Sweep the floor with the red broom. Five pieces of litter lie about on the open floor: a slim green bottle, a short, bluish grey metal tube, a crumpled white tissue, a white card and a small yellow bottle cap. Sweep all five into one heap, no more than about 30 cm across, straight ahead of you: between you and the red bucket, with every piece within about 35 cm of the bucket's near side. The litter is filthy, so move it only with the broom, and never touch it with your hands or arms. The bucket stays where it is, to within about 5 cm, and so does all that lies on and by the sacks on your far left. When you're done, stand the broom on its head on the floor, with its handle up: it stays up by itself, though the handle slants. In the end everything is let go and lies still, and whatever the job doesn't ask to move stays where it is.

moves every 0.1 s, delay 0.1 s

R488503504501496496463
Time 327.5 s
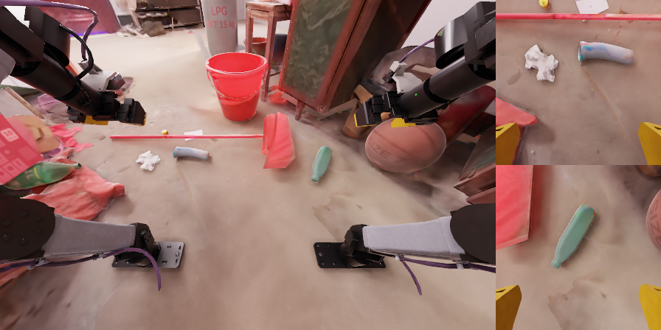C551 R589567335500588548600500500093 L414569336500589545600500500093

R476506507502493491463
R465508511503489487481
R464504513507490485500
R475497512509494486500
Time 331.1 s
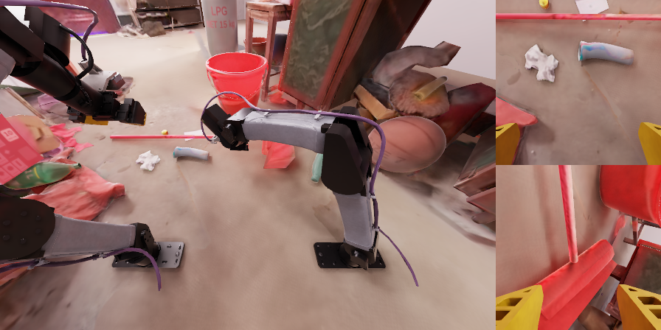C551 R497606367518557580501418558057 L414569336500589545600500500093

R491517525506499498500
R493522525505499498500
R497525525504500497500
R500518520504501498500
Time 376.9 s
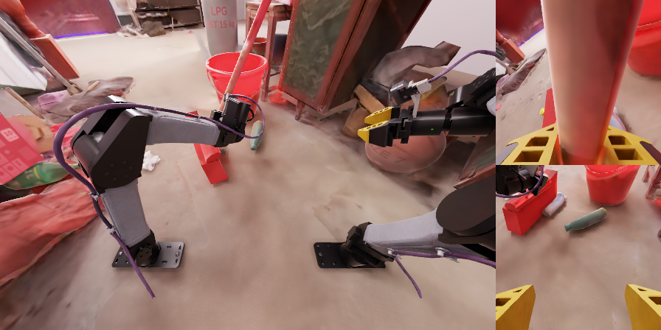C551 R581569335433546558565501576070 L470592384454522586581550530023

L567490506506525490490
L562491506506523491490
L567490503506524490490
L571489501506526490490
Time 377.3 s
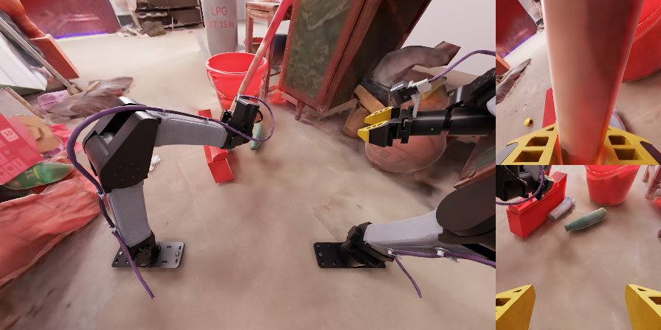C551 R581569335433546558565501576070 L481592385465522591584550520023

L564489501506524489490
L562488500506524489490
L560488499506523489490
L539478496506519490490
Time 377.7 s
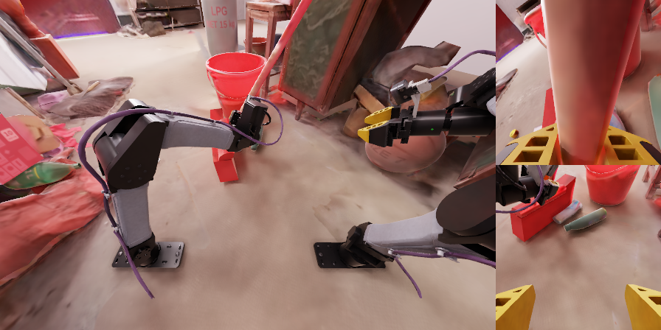C551 R581569335433546558565501576070 L491592384475522594586550511023

L520468492506515490490
L499451487507512490490
L483434481507511490490
L465427482507508491490
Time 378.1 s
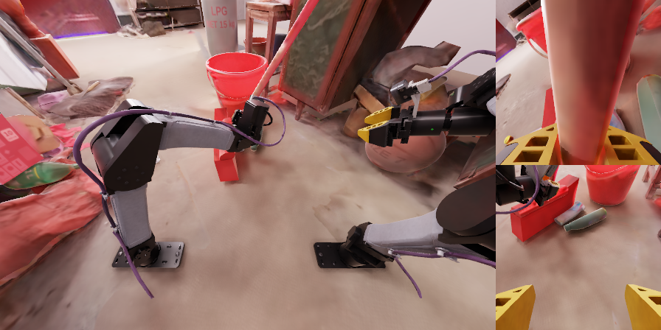C551 R581569335433546558565501576070 L493590382481523596587549505023

L451428489507505492490
L450448496505504495490
L458470499503506498490
L470484499501508500490
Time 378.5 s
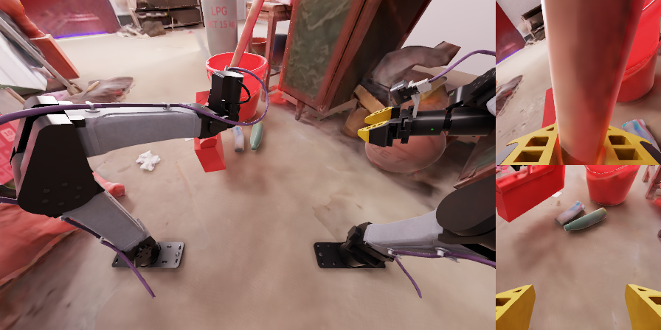C551 R581569335433546558565501576070 L475569380478518596589543513023

L487490498501511499490
L486486499502511498490
L480482500504510496490
L472479501505509496490
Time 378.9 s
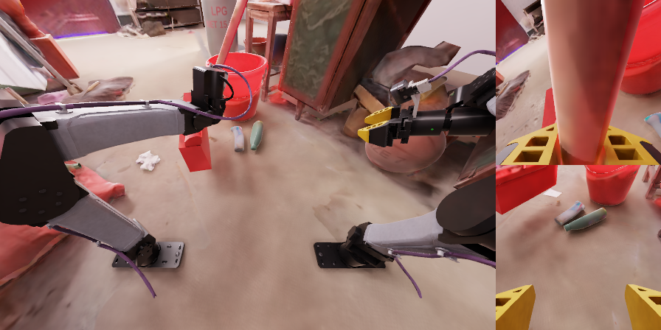C551 R581569335433546558565501576070 L463569380476522594588546512023

L478479501506508496490
L481481501506509496490
L482484502506510496490
L476486504506510496490
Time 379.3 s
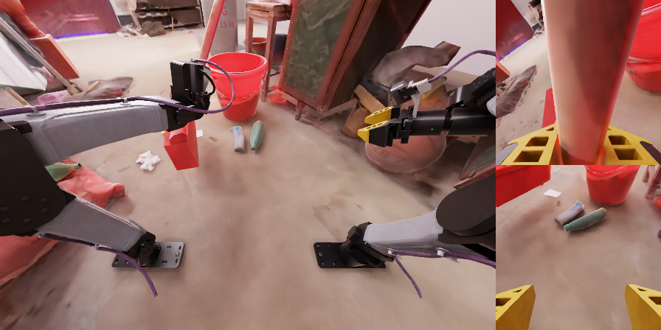C551 R581569335433546558565501576070 L450568382472524593588546514023

L481485503507509497490
L482482503508510497490
L483481504509511497490
L479479505509511497490
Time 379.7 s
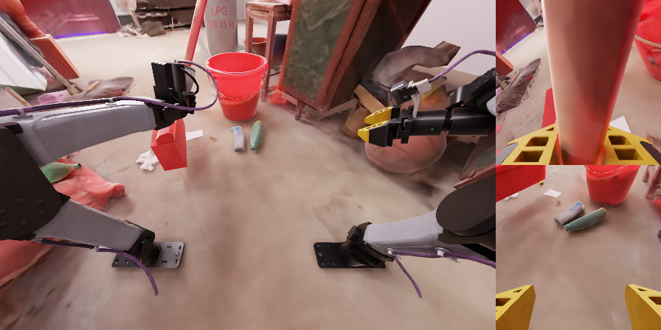C551 R581569335433546558565501576070 L438570383469527591587547516023

L484477504510510497490
L484476504510510498490
L485476505511511498490
L480476506511511498490
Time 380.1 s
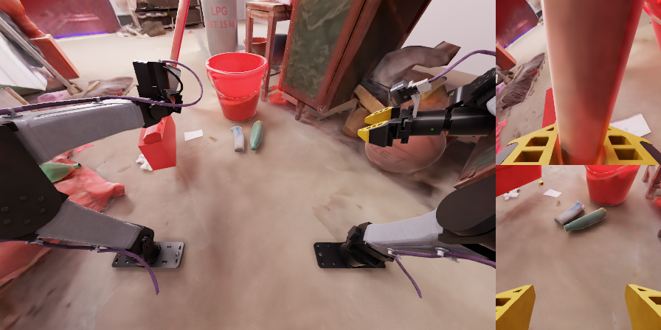C551 R581569335433546558565501576070 L425571385467529590587546517023

L484475505511510498490
L485475506512510499490
L486475508512511499490
L480474510512511500490
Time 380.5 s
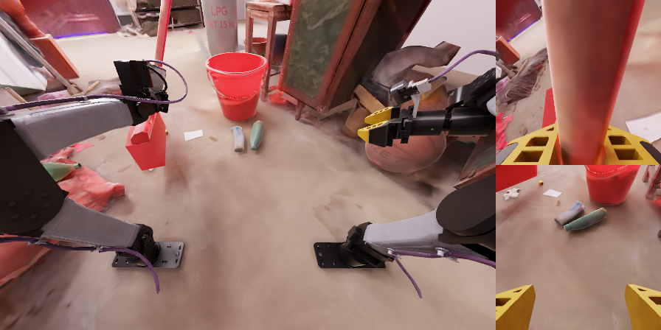C551 R581569335433546558565501576070 L413572385465530588587546519023

L486474510512511500490
L485474513512511501490
L486473517512512501490
L480473520512512502490
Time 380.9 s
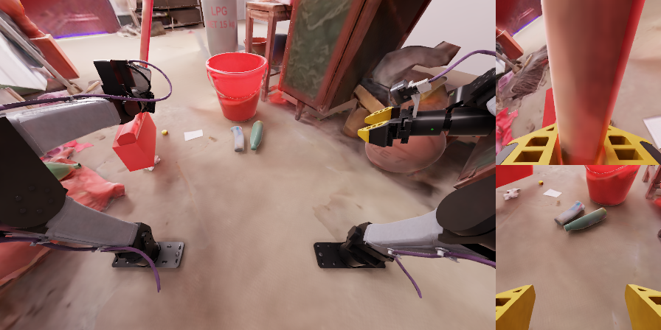C551 R581569335433546558565501576070 L401573385463532587587545521023

L486470519513511502490
L485466519514511503490
L484464520514511503490
L478463522515511504490
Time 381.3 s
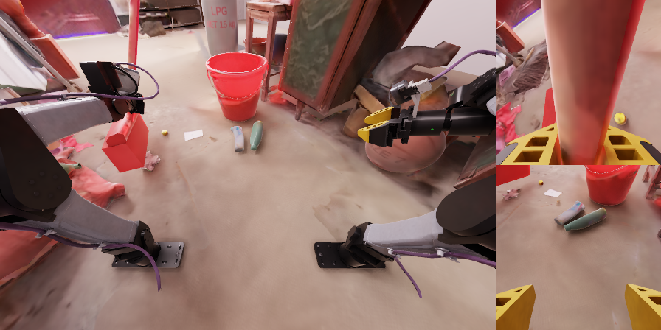C551 R581569335433546558565501576070 L389576386461535585587544522023

L484464520514511504490
L484466519514511505490
L485465521514512505490
L483464522514512505490
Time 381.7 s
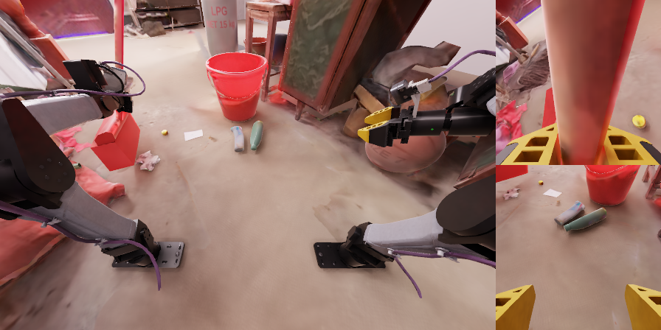C551 R581569335433546558565501576070 L377576388459535584587544524023

L484464521514511505490
L495464518514511506490
L500464518514512506490
L503464518514512506490
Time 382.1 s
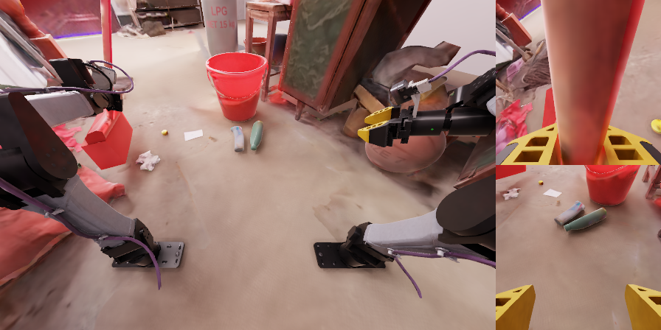C551 R581569335433546558565501576070 L368576389458536583587543525023

L501463519514512506490
L500463517514511506490
L502463516514511506490
L503464516514511507490
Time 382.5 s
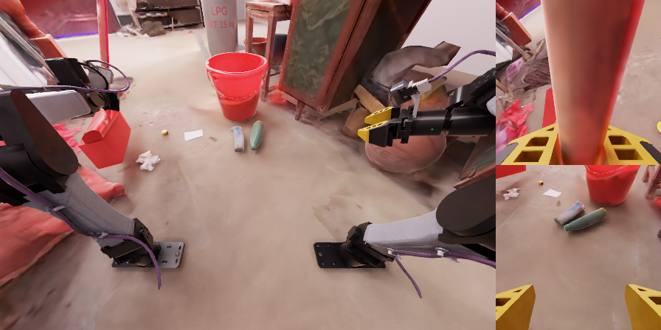C551 R581569335433546558565501576070 L364576390458536583587543525023

L504464517514512507490
L504464517514512507490
L505463517514511507490
L508463516514511507490
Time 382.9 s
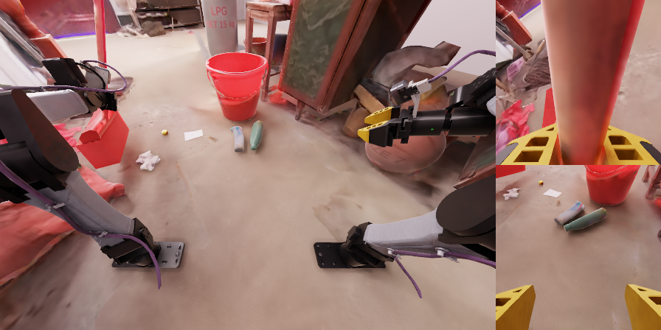C551 R581569335433546558565501576070 L362577391458536583587543525023

L511462516514512507490
L511463515514512507490
L511463515514511507490
L511463515515511506490
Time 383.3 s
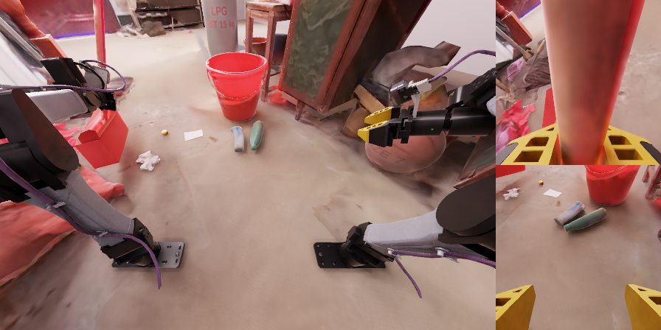C551 R581569335433546558565501576070 L361577391458536583587543525023

L510464514514510506490
L509466513514509506490
L506468511513507506490
L504472509512505505490
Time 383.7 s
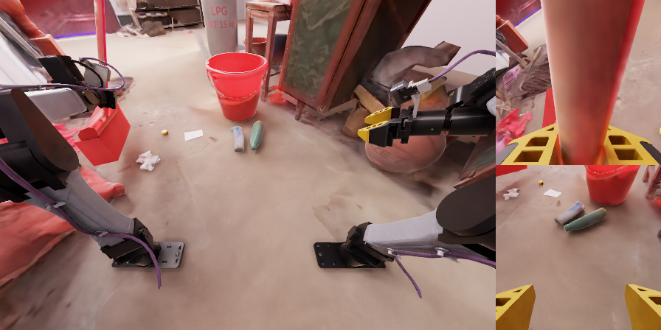C551 R581569335433546558565501576070 L363574393463534587588543521023

L501476507510503504490
L499480505509501504490
L498484503507500503490
L498489502505499502490
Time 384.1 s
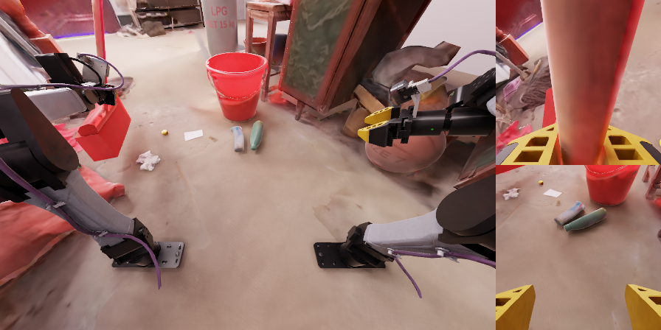C551 R581569335433546558565501576070 L364570395466527590587544520023

L498494501503499501490
L499499500
hold
L499503499
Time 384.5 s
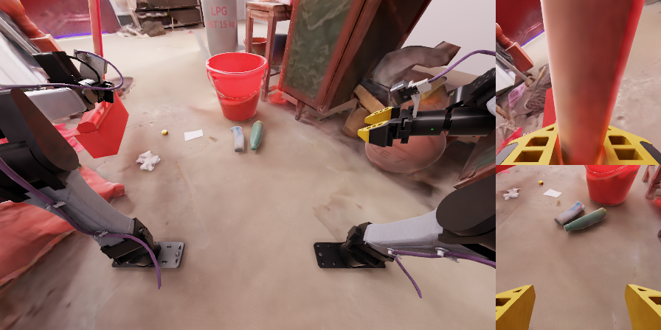C551 R581569335433546558565501576070 L364567395465522591587545522023

L499504499
L499504499
L499504499
L499504499
L500504499
L500504499
L500504499
L500504499
L494515495499497499490
L487526491500494499490
L484540489500493500490
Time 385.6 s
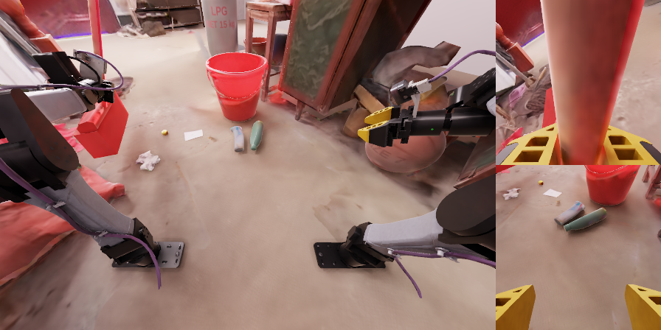C551 R581569335433546558565501576070 L364568395465522591586545523023

L484546489500493500490
L486539492501494501490
L491536496502496501490
L495534498504497502490
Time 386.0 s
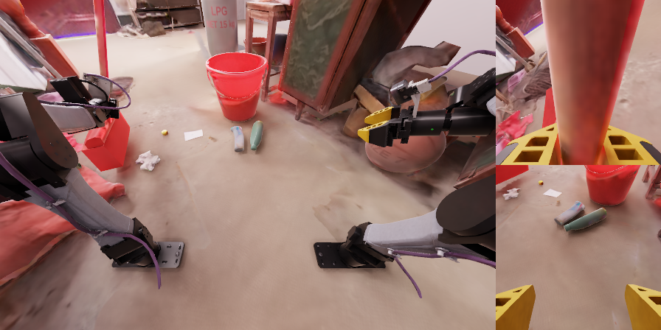C551 R581569335433546558565501576070 L359584391460526588586544526023

L498522499504498502490
L500523499502498501490
L502524499500498499490
L510536498496500496490
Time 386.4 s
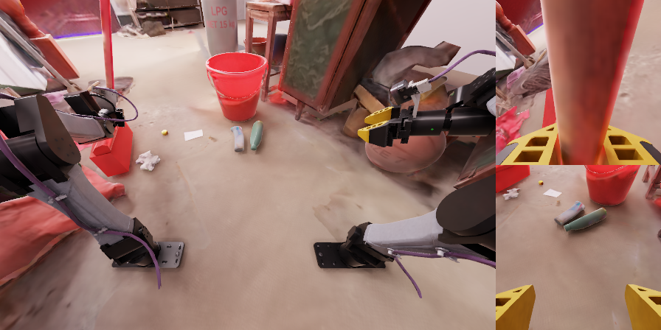C551 R581569335433546558565501576070 L359591391459523588585544528023

L519546498492501492490
L518544497490501492490
L526543498490502491490
L535542499490503490490
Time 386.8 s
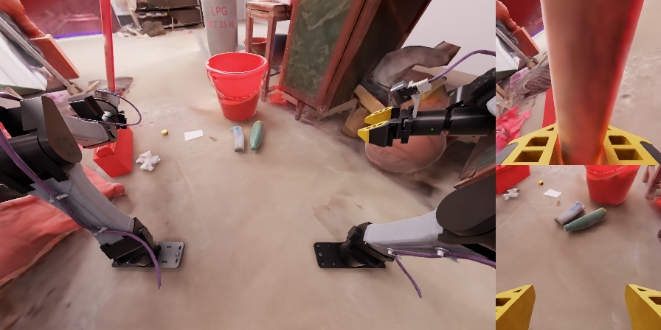C551 R581569335433546558565501576070 L359593391457520588584544531023

L548542503489505489490
L559540507489506488490
L560540507489508487490
L563539510489508487490
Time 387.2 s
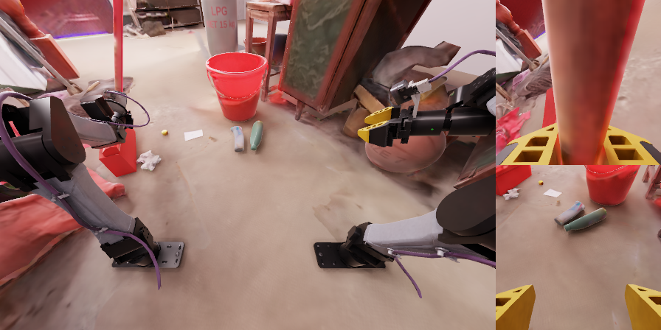C551 R581569335433546558565501576070 L366593393456518588582547532023

L561539511489507487490
L557538511488506488490
L557538515488507489490
L555538518487508489490
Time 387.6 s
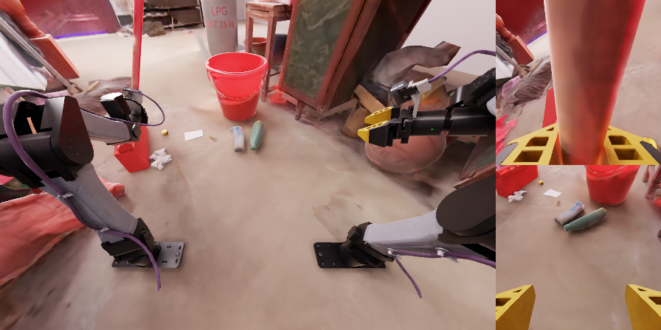C551 R581569335433546558565501576070 L379593398459517590584546530023

L551538520487508490490
L553539520487511491490
L555539518487513492490
L554539515486514492490
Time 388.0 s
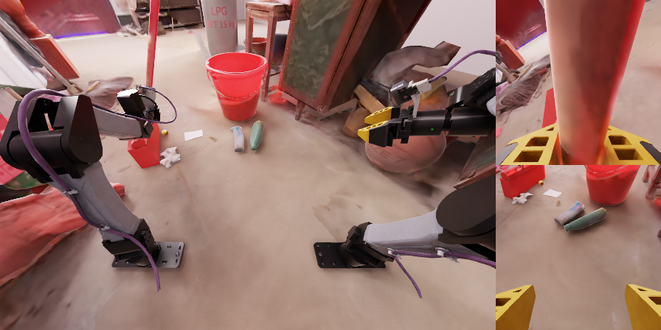C551 R581569335433546558565501576070 L390593404463518591586544526023

L560540513486518492490
L566540512486522492490
L564540509486522492490
L567541508485524492490
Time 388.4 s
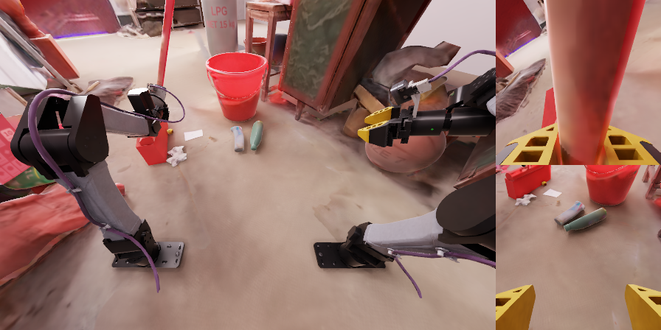C551 R581569335433546558565501576070 L400593408471518594588545518023

L572541506485525492490
L562541504485522492490
L556541502485520492490
L559541500485518493490
